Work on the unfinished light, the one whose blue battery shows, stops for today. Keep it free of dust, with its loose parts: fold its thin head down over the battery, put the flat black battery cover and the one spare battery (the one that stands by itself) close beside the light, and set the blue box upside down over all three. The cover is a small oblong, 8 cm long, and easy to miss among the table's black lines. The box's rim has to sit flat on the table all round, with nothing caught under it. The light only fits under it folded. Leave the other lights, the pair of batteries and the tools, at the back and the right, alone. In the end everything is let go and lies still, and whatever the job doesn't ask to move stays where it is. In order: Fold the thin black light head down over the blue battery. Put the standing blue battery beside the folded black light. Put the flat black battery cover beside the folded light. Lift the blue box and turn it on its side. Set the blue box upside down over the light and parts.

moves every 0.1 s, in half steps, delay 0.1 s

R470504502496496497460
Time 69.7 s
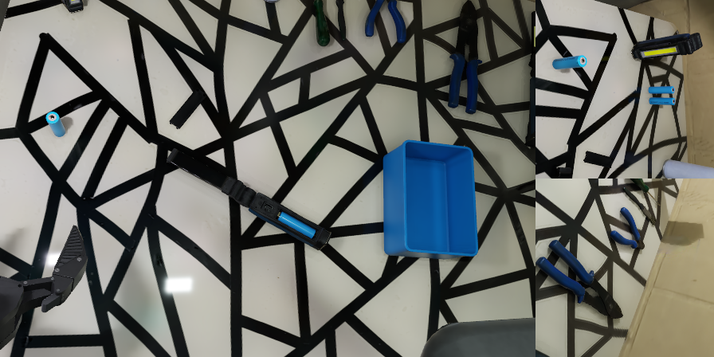C572 R658669316465557574590499543108e646651192 L462673278517558580598502478108e475631146

R440506501493490495460
R422506501492486493460
R455504500496492496460
R453504501496492496469
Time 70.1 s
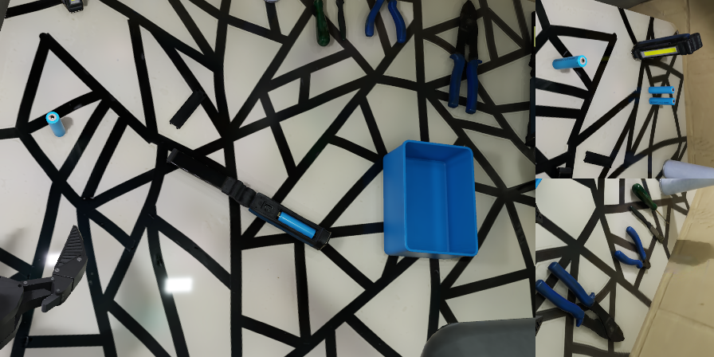C572 R648670316463562570588498548068e648651193 L462673278517558580598502478108e475631146

R440510501492490493480
R423506503492486493490
R453502501496492496500
R453502501496492496500
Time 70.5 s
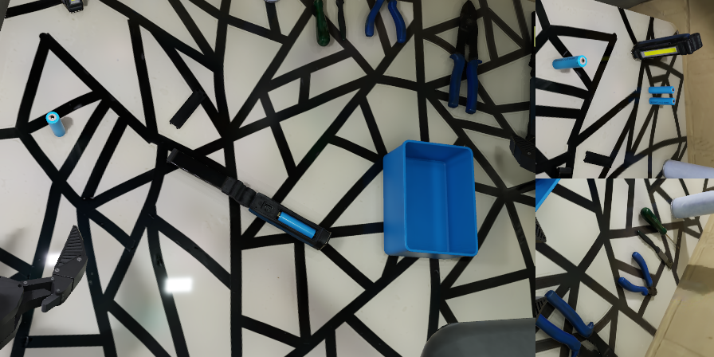C572 R637672316461566564584497554043e650650196 L462673278517558580598502478108e475631146

R439506504493490495500
R424504504492488493500
R454502503496492496500
R450500503496490497500
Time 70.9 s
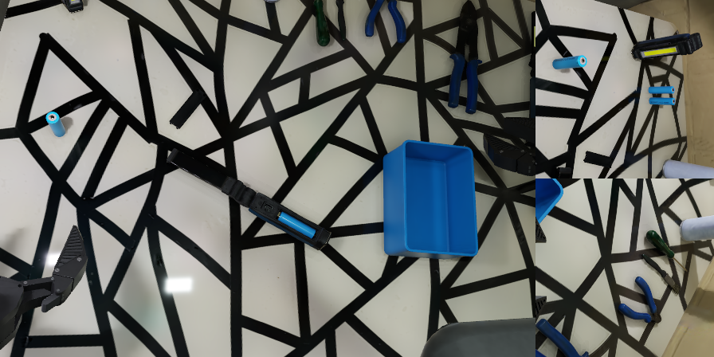C572 R626674316461571558581497559043e653650202 L462673278517558580598502478108e475631146

R438506502493490495500
R423502503492486493500
R451498504497490495500
R453498505498492496500
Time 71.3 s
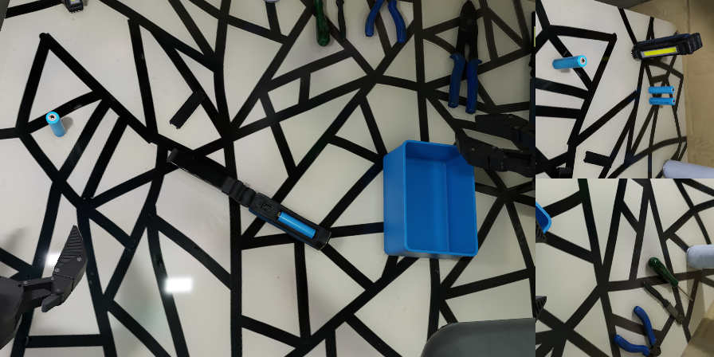C572 R614675316460575552577497564043e656650212 L462673278517558580598502478108e475631146

R440506501493490495500
R423504503492486493500
R453498505497492495500
R459502503495494494500
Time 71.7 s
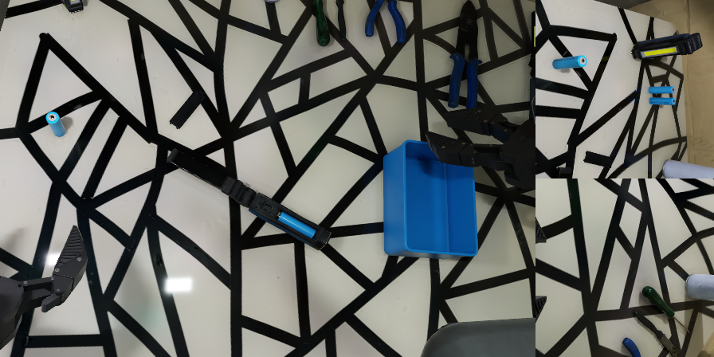C572 R602676316458578546571497570043e656649222 L462673278517558580598502478108e475631146

R445504503491494491500e547438593
R433502504490490489500e536432612
R419502498488488490500e518438621
R414502498487486488500e496448623
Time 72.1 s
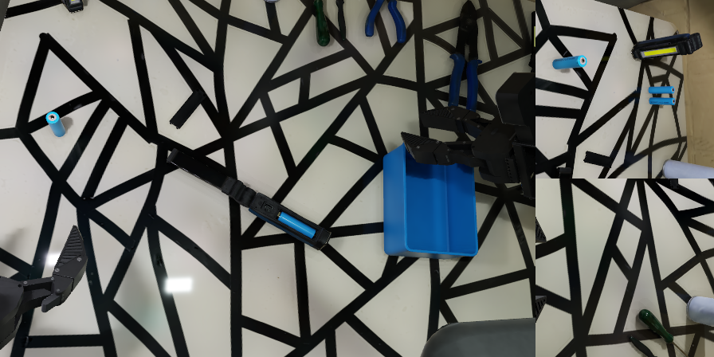C572 R592678316459582540568498573043e661642234 L462673278517558580598502478108e475631146

R420504497488486490500e479460611
R427506501491488491500e465476591
R428510500494488492500
R428510496495488494500
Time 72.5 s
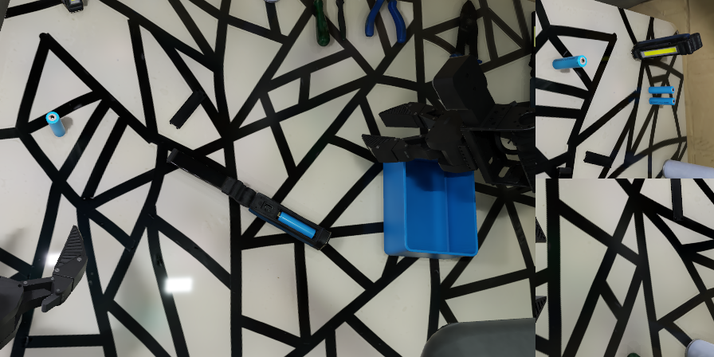C572 R577680315462587531561499579043e657636253 L462673278517558580598502478108e475631146

R428512491495492494500
R430516490496494496500e468478552
R427516487496492496500e471474550
R461510493499494494500
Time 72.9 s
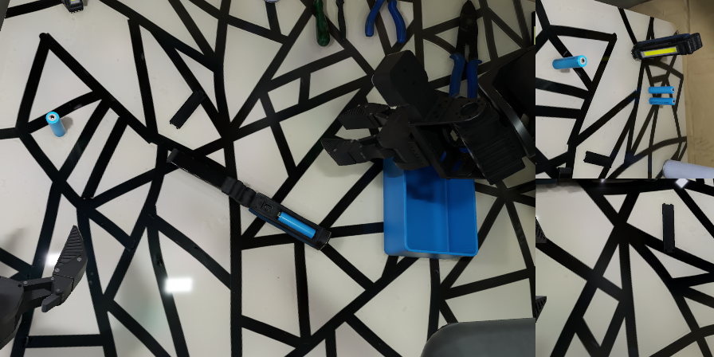C572 R562683313463589525557501582043e647635264 L462673278517558580598502478108e475631146

R455510491498496496500
R443516488498496496500e464486536
R428518482496494496500e456480542
R462510490499496494500
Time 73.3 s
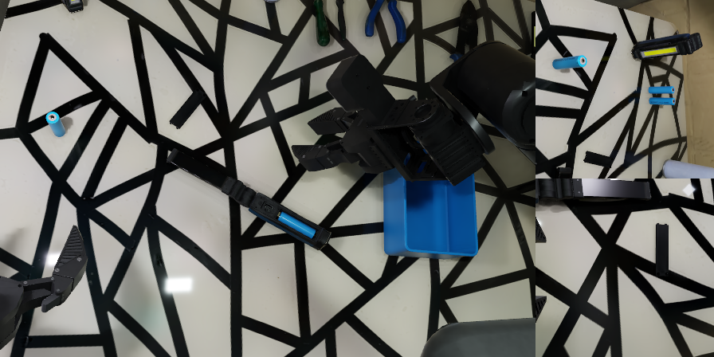C572 R551686310465591522554500584043e641633271 L462673278517558580598502478108e475631146

R459512489500496496500
R445518485498496496500
R430522477496492496500e445486532
R458512487496496497500e471476528
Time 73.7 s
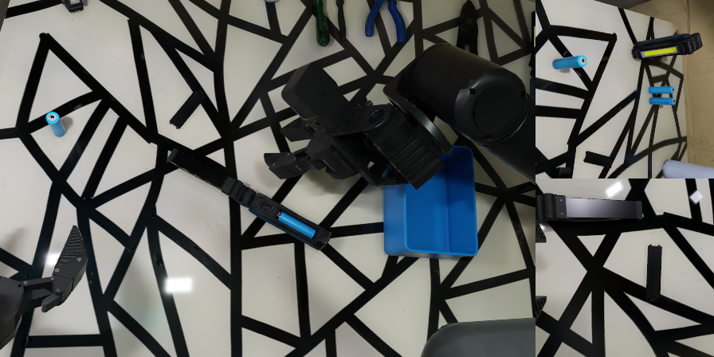C572 R541689307467592520552500586043e632632276 L462673278517558580598502478108e475631146

R462510490500496496500
R448518486499496494500
R431522474496494496500
R460512487
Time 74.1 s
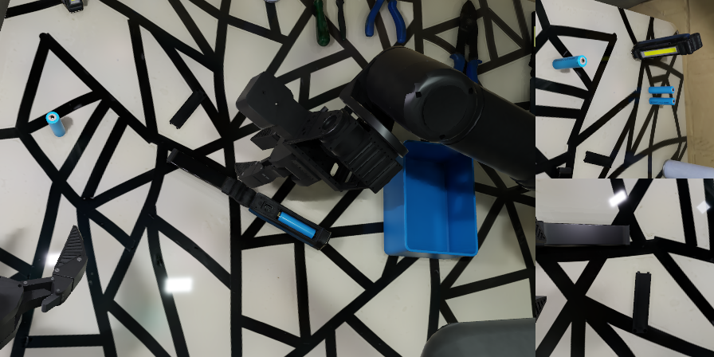C572 R530693304470594517549500587043e623630280 L462673278517558580598502478108e475631146

R462514490498496496500e461482515
R450520489497496495500e445478519
R445520487499494494500
R468514494
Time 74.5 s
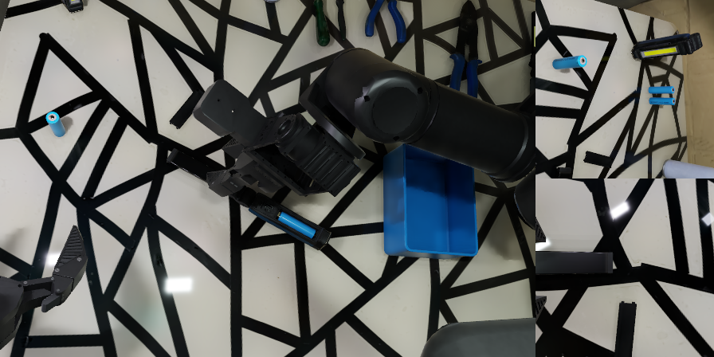C572 R521696301472595514546501589043e613628282 L462673278517558580598502478108e475631146

R480518501498498496500
R485526510497500495500e472484507
R487526509e473482509
R490520512500500496500
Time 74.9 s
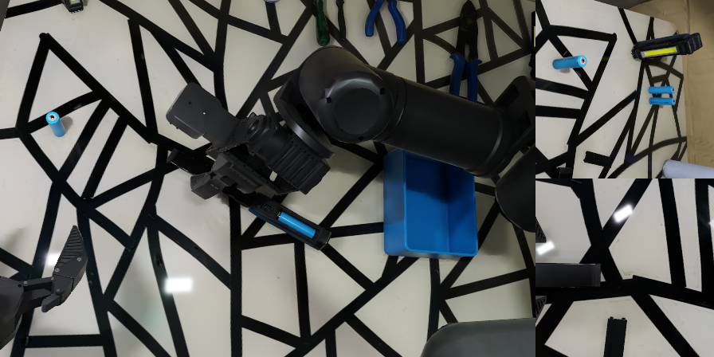C572 R516701301474596512545501589043e606626283 L462673278517558580598502478108e475631146

R493516508
R492512506
R496512504499500498500
R495510503498500496500
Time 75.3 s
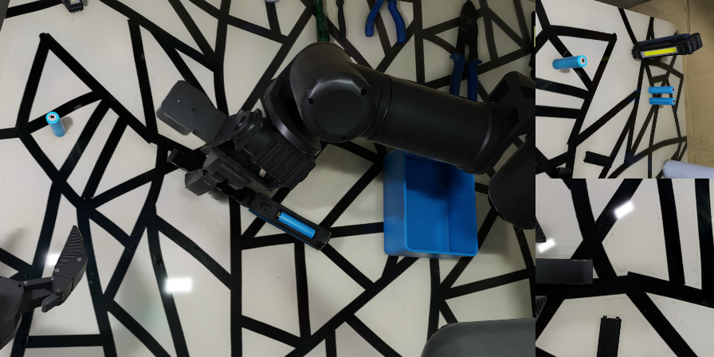C572 R514704303476596512545501589043e602625284 L462673278517558580598502478108e475631146

R496510504e485486505
R494510505e487486506
R496508506
R499504503
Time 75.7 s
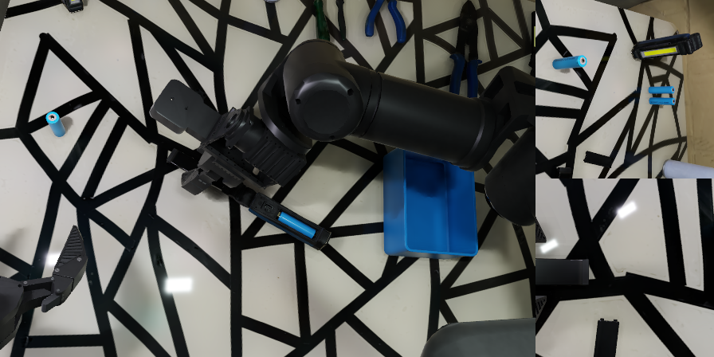C572 R513706303477597511545501589043e600624284 L462673278517558580598502478108e475631146

hold
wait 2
R496504502
R497508504
R497510504
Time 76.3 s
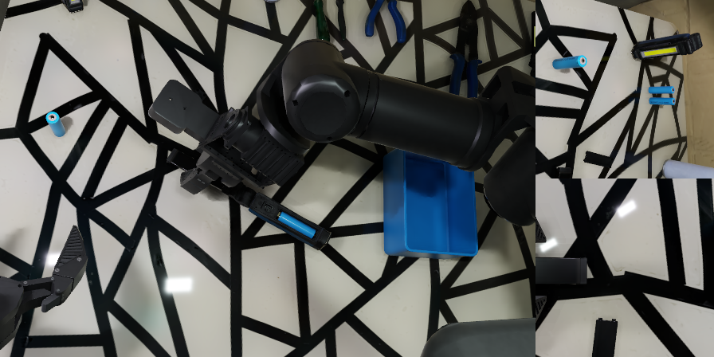C572 R513707304477597511545500589043e600624284 L462673278517558580598502478108e475631146

R496512502
R496512500499502498500
R496512500
R496512502
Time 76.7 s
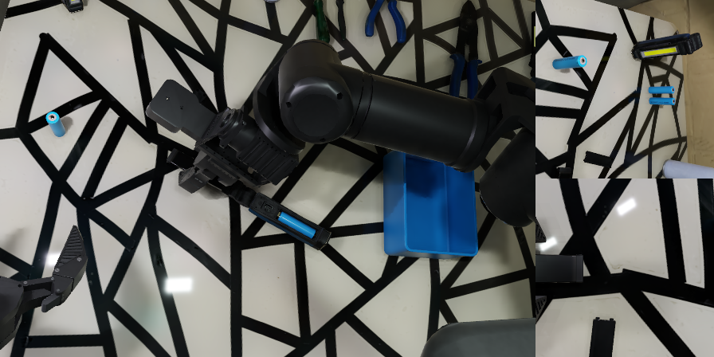C572 R512709304478597511546500589043e598624284 L462673278517558580598502478108e475631146

R498514501
R499512498
R499512498
R499512498
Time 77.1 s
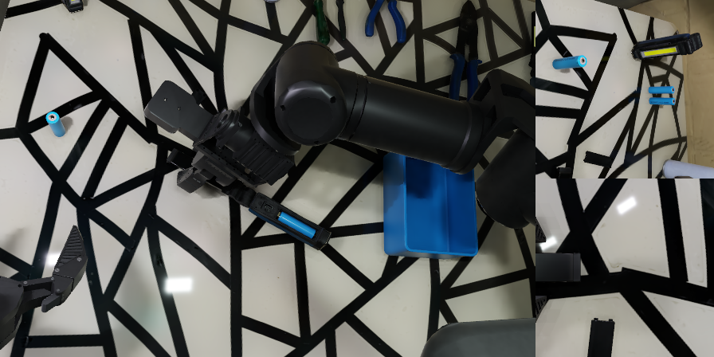C572 R512711305478597511546500589043e597624284 L462673278517558580598502478108e475631146

R499512498
R498512496
R499512498
R501512497e499494503
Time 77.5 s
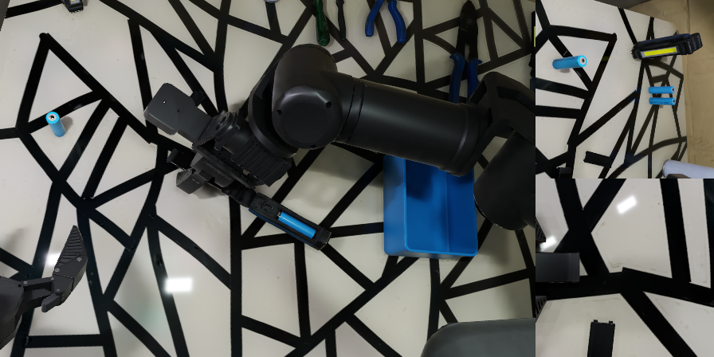C572 R512713305478597511546500589043e597625283 L462673278517558580598502478108e475631146

R501512497
R500500500
hold
hold
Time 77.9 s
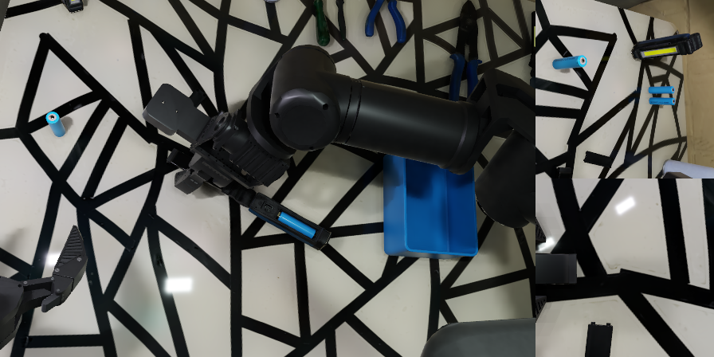C572 R511713305477597511546500589043e597624284 L462673278517558580598502478108e475631146

hold
hold
R504498498500500500491
R507494496500500500491
R505496497500500500460
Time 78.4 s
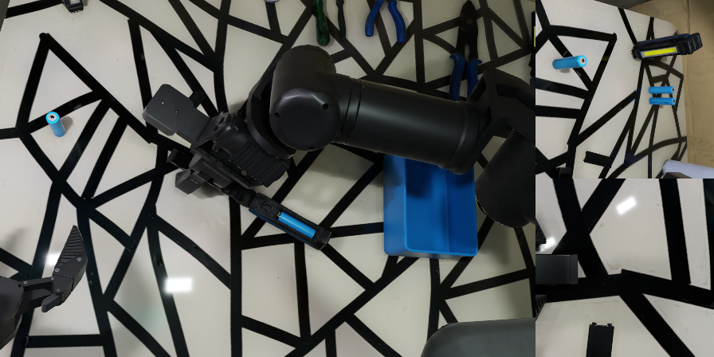C572 R512713305478597511546500589039e597624284 L462673278517558580598502478108e475631146

R500498500501500502463
R500498500501500502475
R500498500500502500477
R498500501500502500477
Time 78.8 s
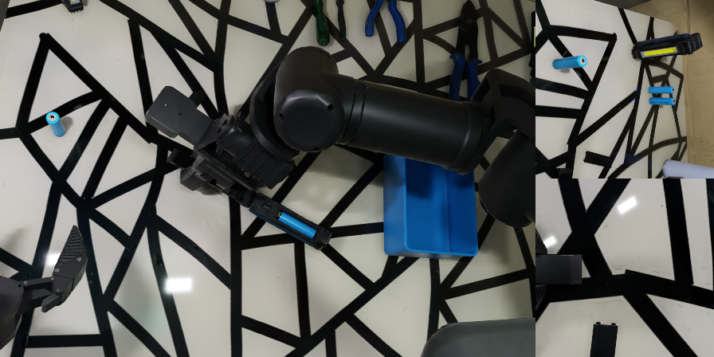C572 R512713304478597512546500589024e598624284 L462673278517558580598502478108e475631146

R496500500501500502477
R497490499505500511490
R498482501510500520490
R503476501513500527490
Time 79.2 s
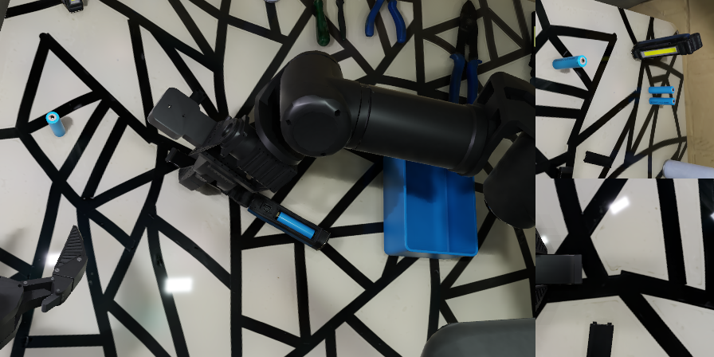C572 R512711305473595515546499589025e602625283 L462673278517558580598502478108e475631146

R503472496515500530490
R505472493516500532490
R507472492514500533490
R511474490514500533490
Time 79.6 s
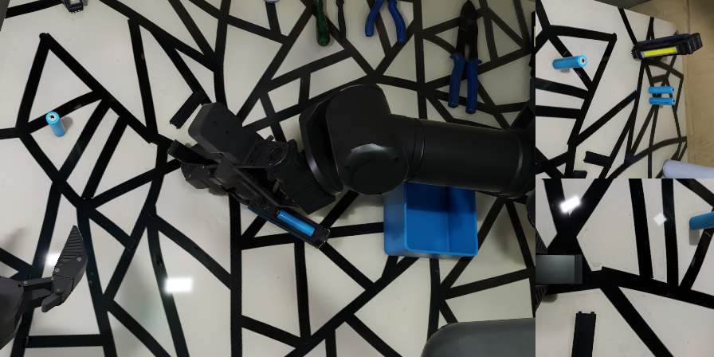C572 R511705305452584526546499589025e620630280 L462673278517558580598502478108e475631146

R513476489516500532490
R515480486515500530490
R517482485515500530490
R517484485513500531490e564526441
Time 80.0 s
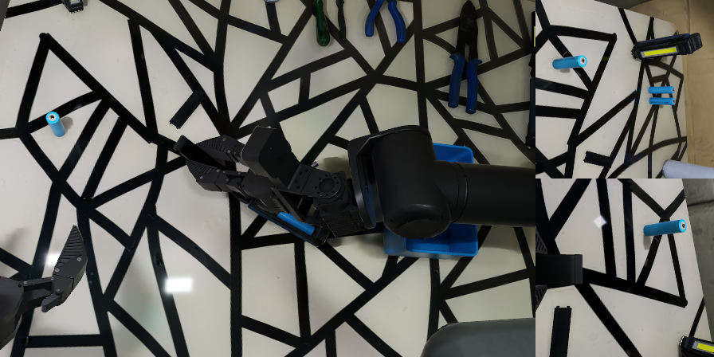C572 R513698305433565535546499589025e637634272 L462673278517558580598502478108e475631146

R519484484513500530490e556526438
R521486485513502530490
R521484485513502531490
R525492483513502531490
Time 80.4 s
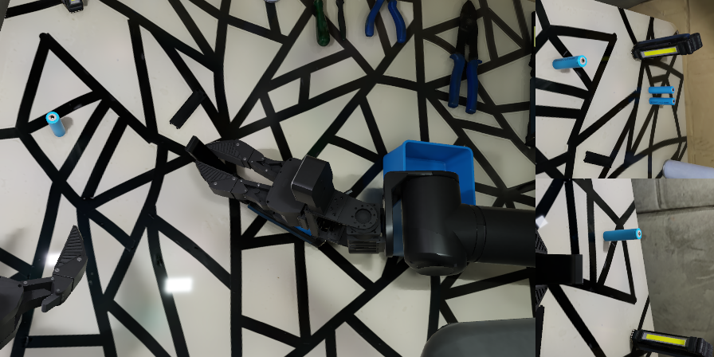C572 R515692303420543542546499589025e647638260 L462673278517558580598502478108e475631146

R526494485515502530490
R524500486513502525490
R521502487508500521490
R513504494504500512490
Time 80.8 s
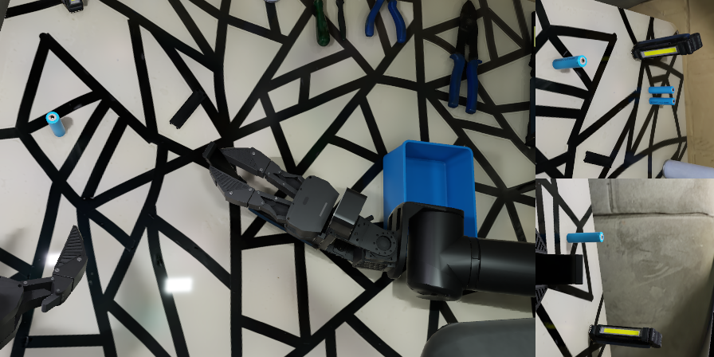C572 R519689301413519545546499589025e651642252 L462673278517558580598502478108e475631146

R504508500
hold
hold
hold
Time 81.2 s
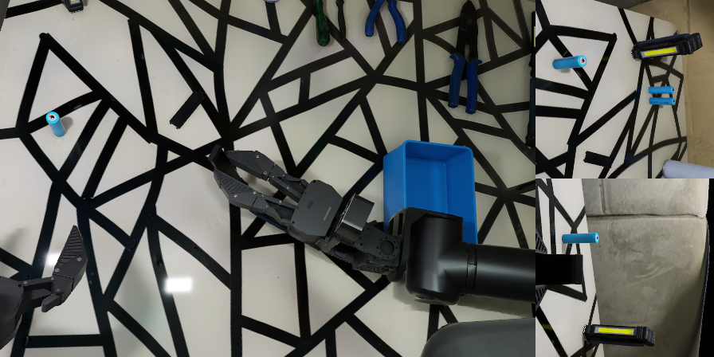C572 R520689300412516546546500589025e651643250 L462673278517558580598502478108e475631146

hold
R500500500500500500514
R500500500500500500513
R500500500500500500511
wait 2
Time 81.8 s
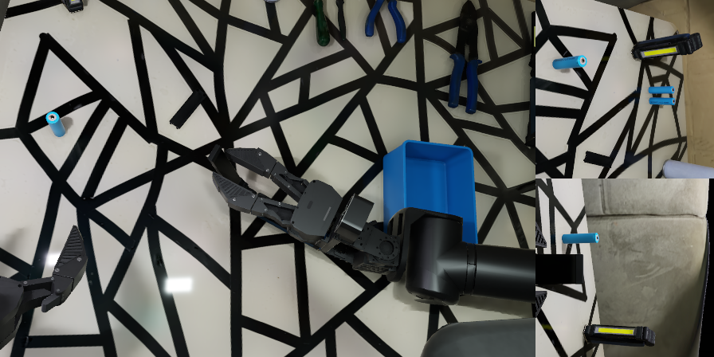C572 R520689300412516546546500589036e651643251 L462673278517558580598502478108e475631146

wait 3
R500500500495500489500
R498500501489502479500
R497488504487500473500
R495486503486498471500
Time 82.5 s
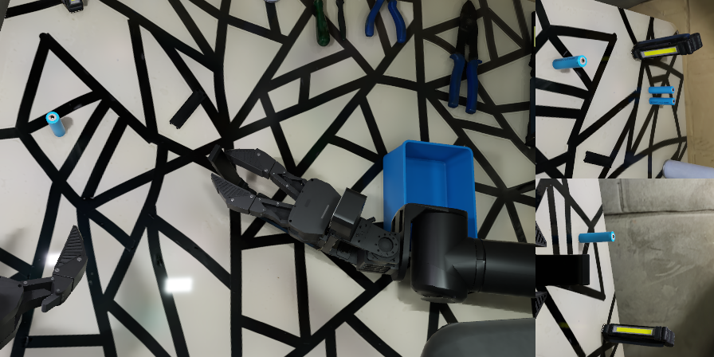C572 R520691300415529545547501588036e652640253 L462673278517558580598502478108e475631146

R496480509487500470500
R495482507487500469500
R492478506487498469500
R490478507487498469500
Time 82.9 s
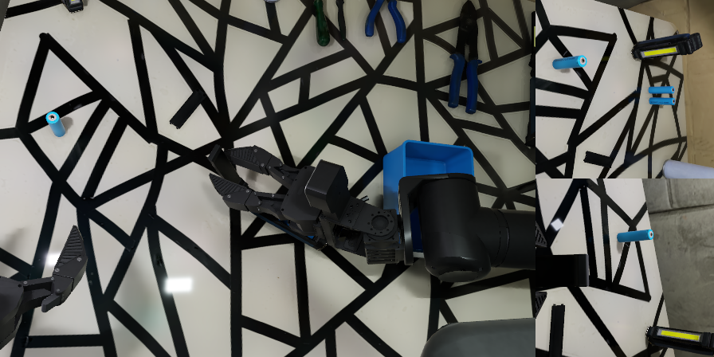C572 R521692299426554539547501588036e650635262 L462673278517558580598502478108e475631146

R489478510487498470500e445490550
R489480510487498470500e435492548
R491482513487500470500
R491484513487500469500
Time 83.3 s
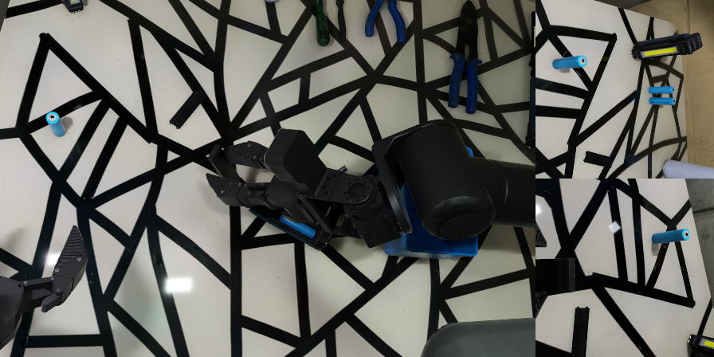C572 R520690299441575530547501588036e638631273 L462673278517558580598502478108e475631146

R491486513487500469500
R491486513487500469500
R493488513485500470500
R495490512484500468500
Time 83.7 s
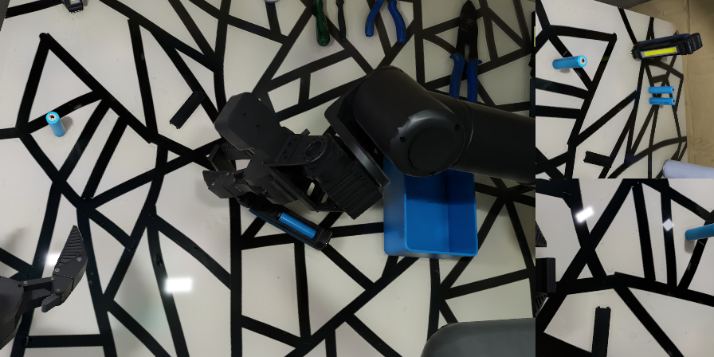C572 R519688299461590520547501588036e621625283 L462673278517558580598502478108e475631146

R497492513486500467500
R496492511487498466500
R498494510489498470500
R499494512489500474500
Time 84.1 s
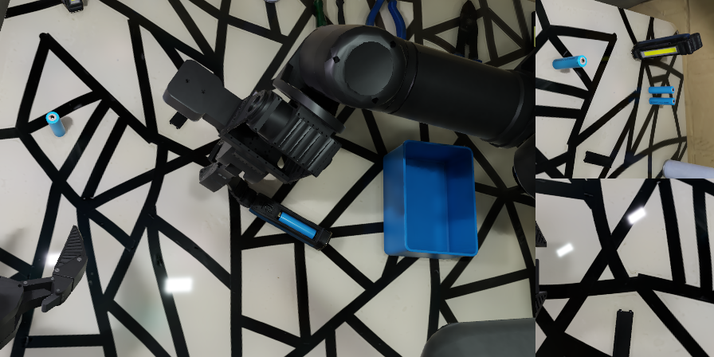C572 R518687300483598507546501589036e603614288 L462673278517558580598502478108e475631146

R503496510496502487464
R503496510503500496464
R504500503502500499474
R503500501499500498477
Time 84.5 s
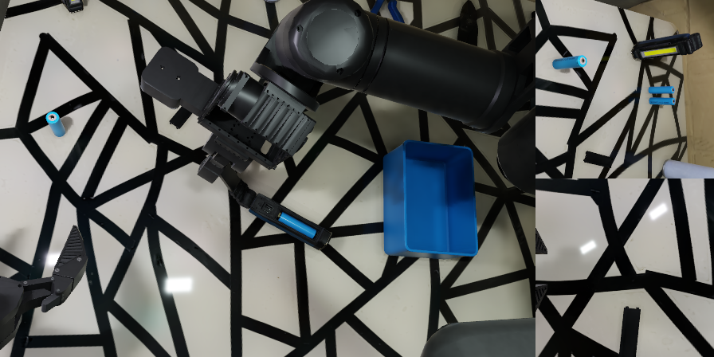C572 R518687301491599504547500589025e595609289 L462673278517558580598502478108e475631146

R503500501499500498477
R501500502500500500477
R508494498504500509490
R514490493510500520490
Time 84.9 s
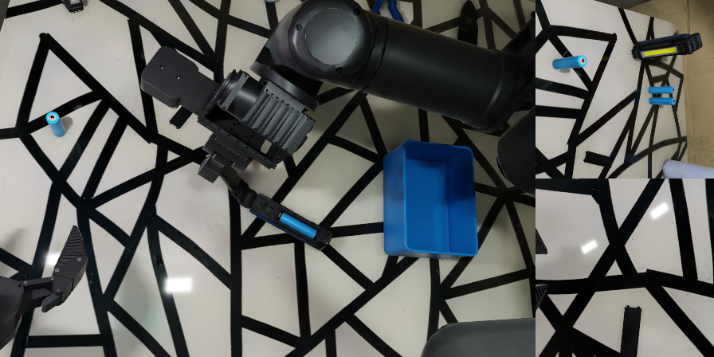C572 R518686301490599505547500589025e597609289 L462673278517558580598502478108e475631146

R523488488513500527490
R527486482515500530490e616540487
R530486479514500533490e617542475
R530488479514500533490
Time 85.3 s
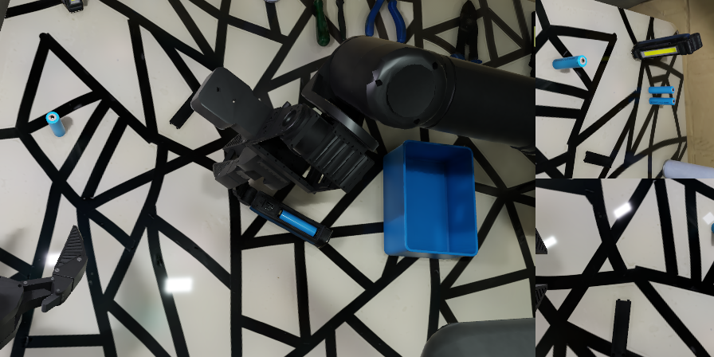C572 R523683299471594516546499589025e617617287 L462673278517558580598502478108e475631146

R531492478513500531490
R531494478513500531490
R531496478513500531490
R533498477515500530490
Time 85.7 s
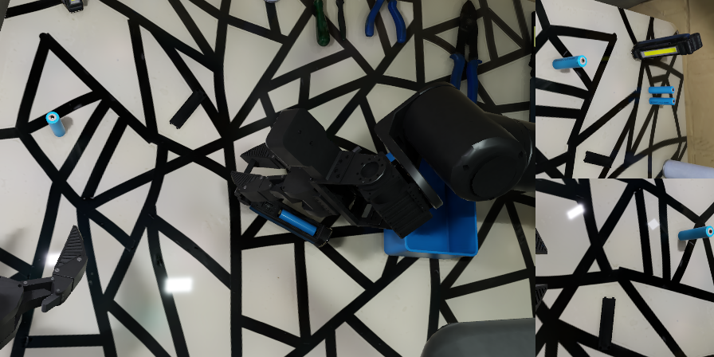C572 R528681296450582527546499589025e639625276 L462673278517558580598502478108e475631146

R535502476515500530490
R536506473513500531490
R538514472511502530490
R538518470510502529490
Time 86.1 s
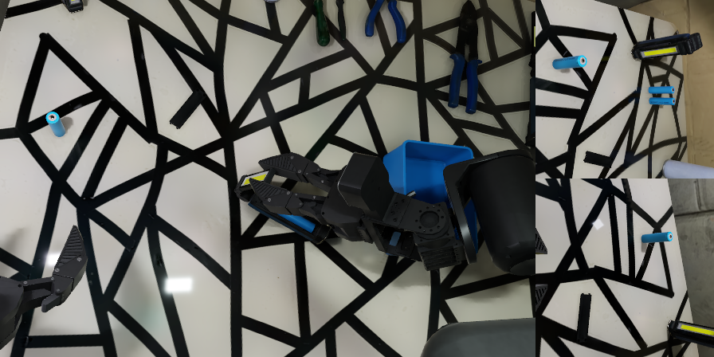C572 R534679294432563537546498589025e660627258 L462673278517558580598502478108e475631146

R538524470512500528490
R537526470512500528490e542494419
R537534475510500529490e527504433
R536534478510502529490
